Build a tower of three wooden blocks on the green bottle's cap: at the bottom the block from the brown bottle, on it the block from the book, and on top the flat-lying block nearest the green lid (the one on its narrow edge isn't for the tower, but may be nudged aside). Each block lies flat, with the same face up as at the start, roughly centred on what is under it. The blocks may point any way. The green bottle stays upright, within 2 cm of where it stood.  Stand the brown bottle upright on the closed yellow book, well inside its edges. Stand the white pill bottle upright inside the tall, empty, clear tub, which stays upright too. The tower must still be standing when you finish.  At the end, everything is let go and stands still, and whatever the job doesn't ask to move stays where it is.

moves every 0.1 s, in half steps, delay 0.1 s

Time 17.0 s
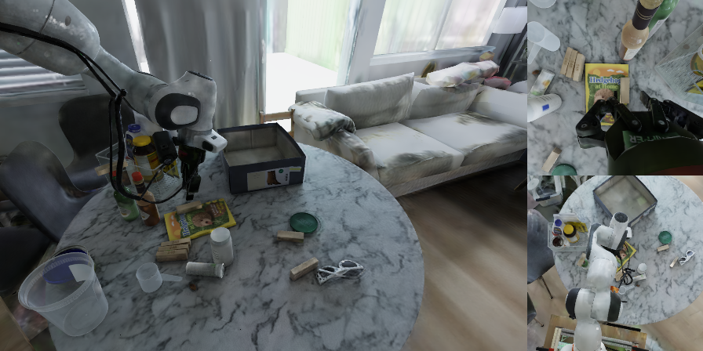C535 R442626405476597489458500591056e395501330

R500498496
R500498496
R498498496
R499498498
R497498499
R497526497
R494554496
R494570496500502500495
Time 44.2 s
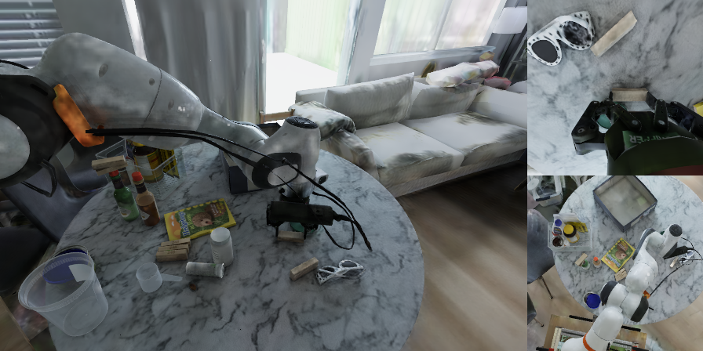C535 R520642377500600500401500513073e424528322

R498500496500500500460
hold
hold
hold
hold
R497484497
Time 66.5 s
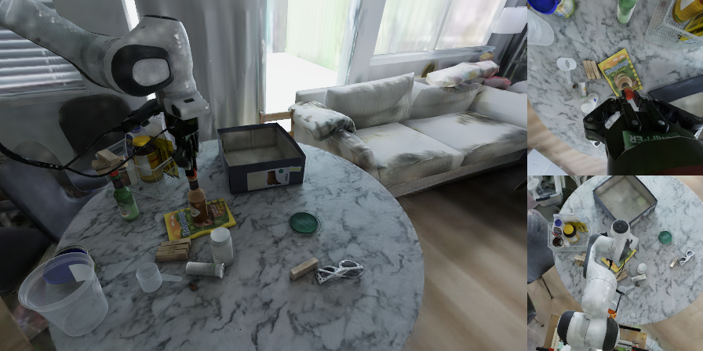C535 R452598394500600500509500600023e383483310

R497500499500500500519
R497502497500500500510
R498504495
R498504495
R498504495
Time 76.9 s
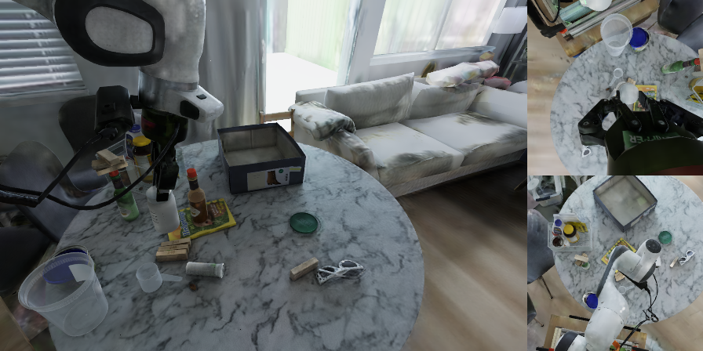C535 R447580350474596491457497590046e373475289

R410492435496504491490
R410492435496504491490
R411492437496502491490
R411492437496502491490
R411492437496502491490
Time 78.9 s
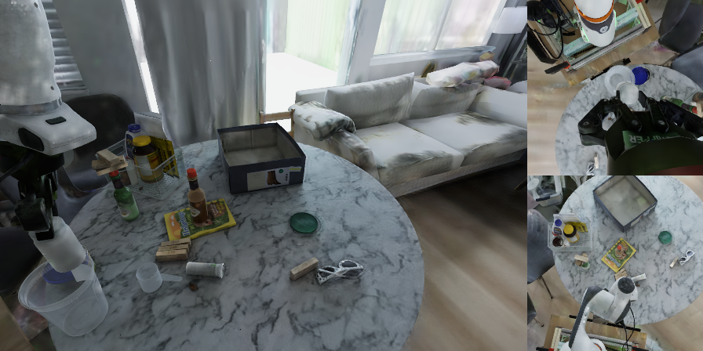C535 R410580328476597493457496590046e338479258

R493490484490504498490
R495490485490502498490
R498490486490502498490
R500490489492502497490
R499490494
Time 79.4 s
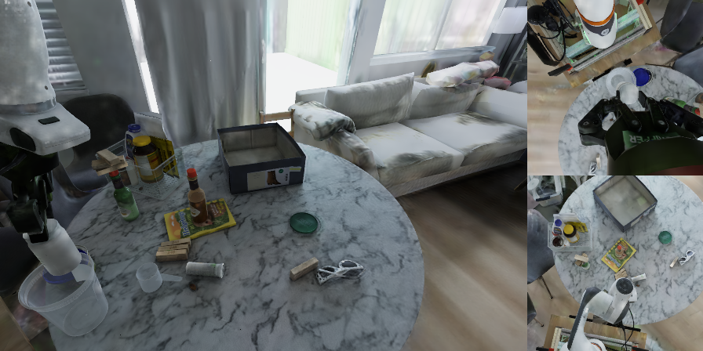C535 R409580326477597491457498590046e337480257

R501492497
R502494499
R503496501
hold
hold
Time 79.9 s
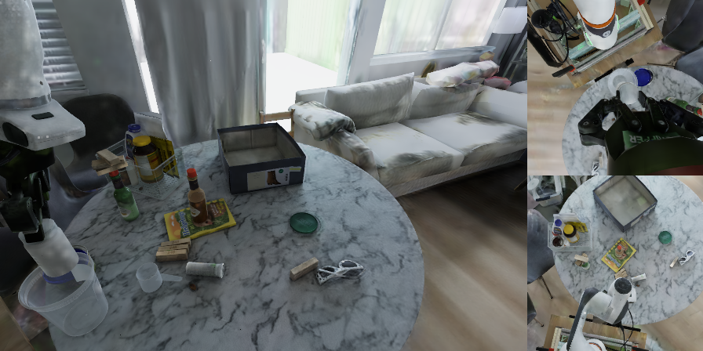C535 R409579325478597489458500591046e336481256

hold
hold
hold
hold
hold
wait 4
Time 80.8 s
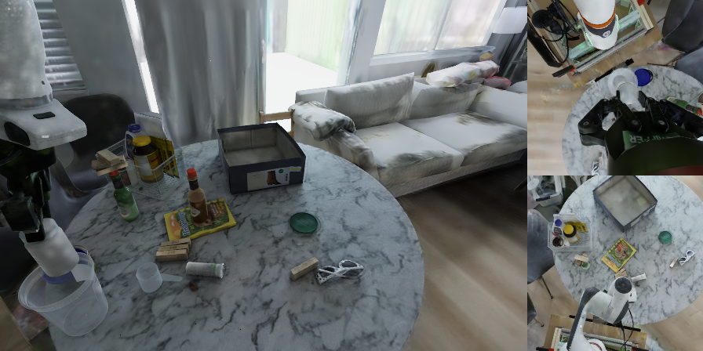C535 R409579326478597489458501591046e337480256

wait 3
R484506494
R468512488
R466540487
R467568489
R474590492
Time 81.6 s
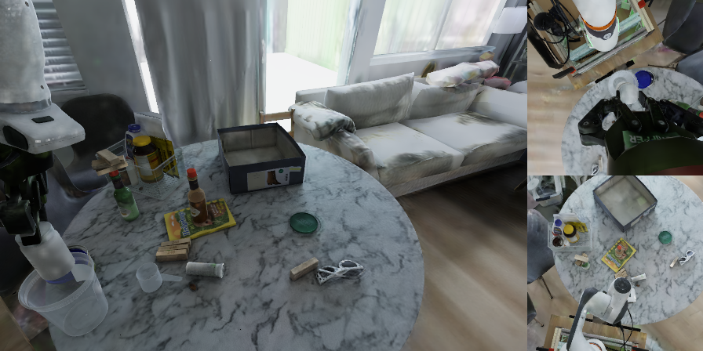C535 R407581324477596487457501590046e337480256

R484604498505502498490
R489610500
R493610503
R495612504
R496610506
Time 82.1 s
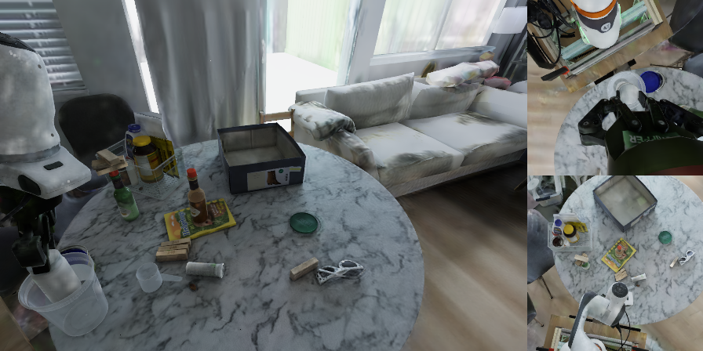C535 R405597323478597488458502591046e340479259

R496604506
R493596505
R493574505
R493554505505500502490
R494534507507500501490
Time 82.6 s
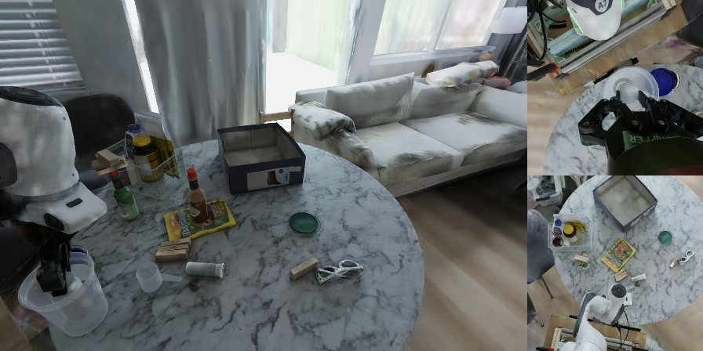C535 R405613323478597486458503591046e349475268

R494522507507500501490
R494514507509502500490
R496510506509502500490
R496510506509502500490
R496510506509500500490
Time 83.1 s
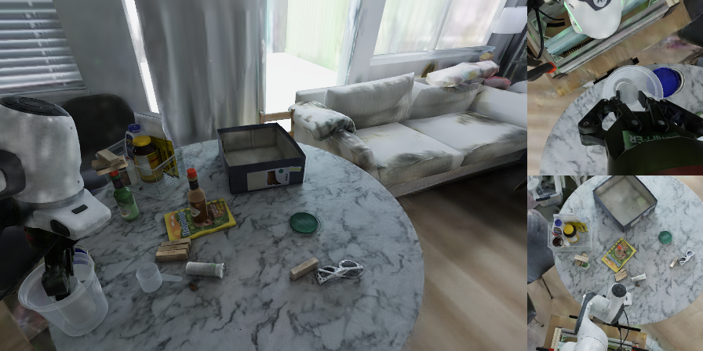C535 R405616323477596486458503591046e352474271

R495510504506500499490
R495508502
R496504500502500499514
R498502501502500499514
R500500500500500500514
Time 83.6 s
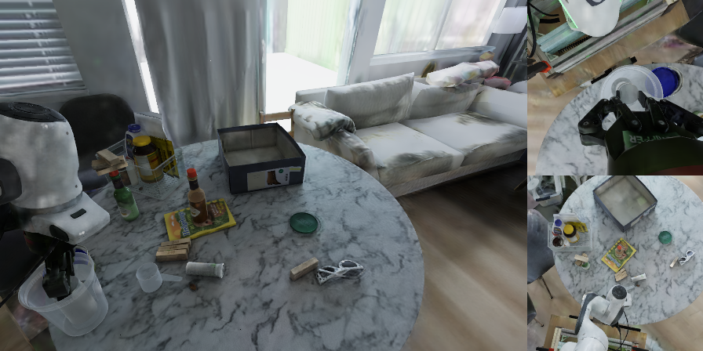C535 R404617324477597489458500591048e352474271

R500498500500500500509
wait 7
R500484500
R500470500
R500440500
R499412498
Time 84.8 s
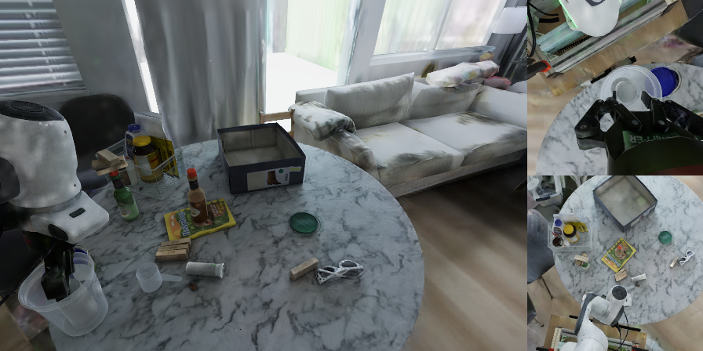C535 R404616324478597490458500591060e350475269

R502376499
R503348497
R506364493
R506392489498504495500
R506438484496504495500
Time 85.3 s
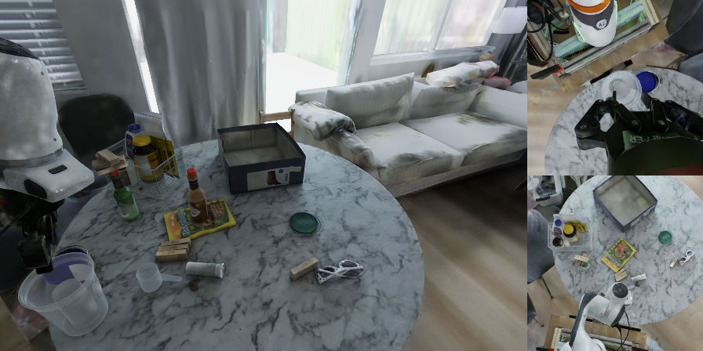C535 R404597326476597491456497590060e340479258

R505470482492506497500
R507490482490506498500
R508496483488506499500
R511498484488506499500
R511498484490504498500
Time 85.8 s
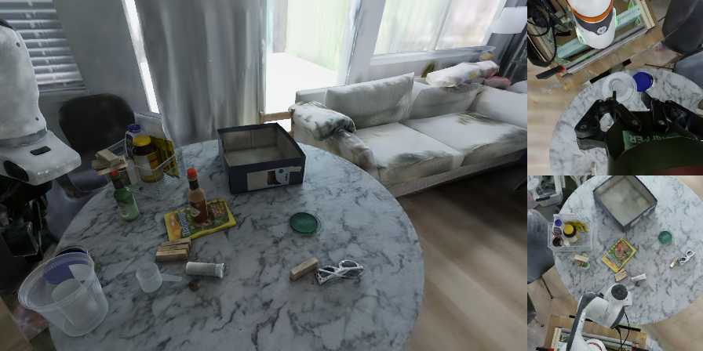C535 R403590326477597493456496590060e336482254

R511498486490504498500
R509498492493502499500
R507498497
R504498500
hold
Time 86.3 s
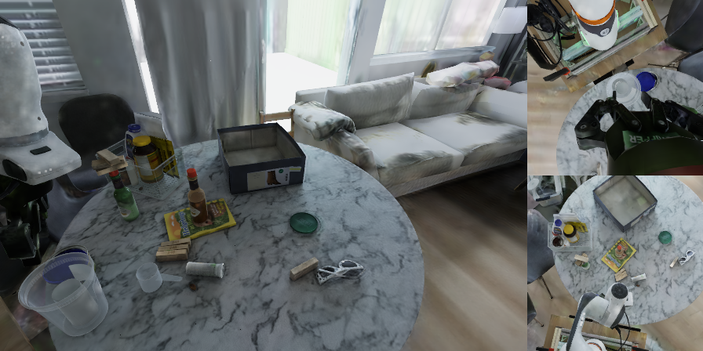C535 R404590324478597490458500591060e335481255

hold
hold
hold
hold
hold
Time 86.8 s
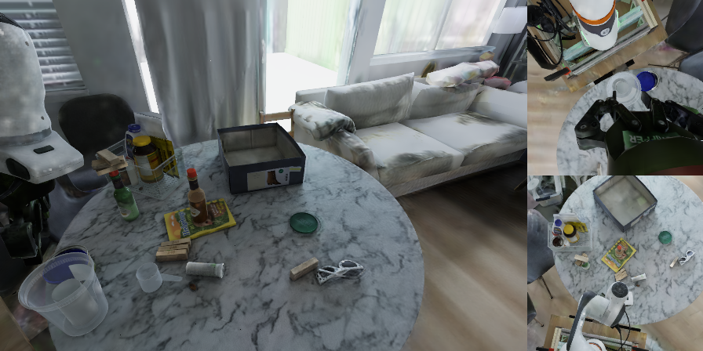C535 R405589324478597489458501591060e336481256

hold
hold
hold
hold
hold
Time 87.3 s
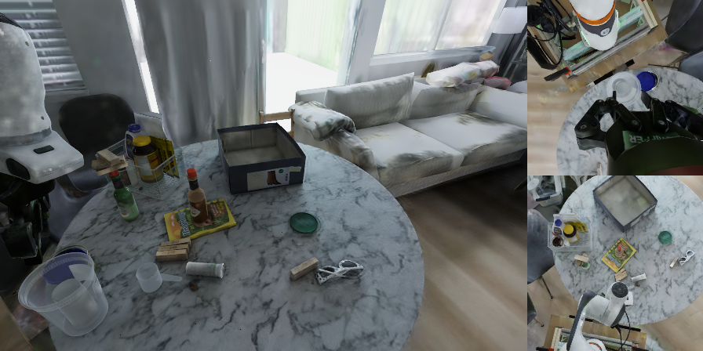C535 R405589324478597489458501591060e336481256

hold
hold
hold
hold
hold
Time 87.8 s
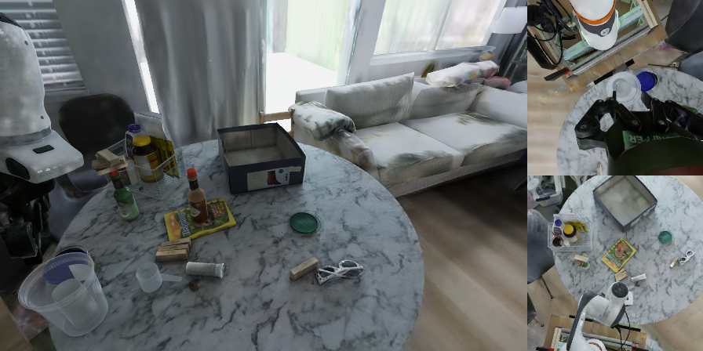C535 R405589324478597489458501591060e336481256

done
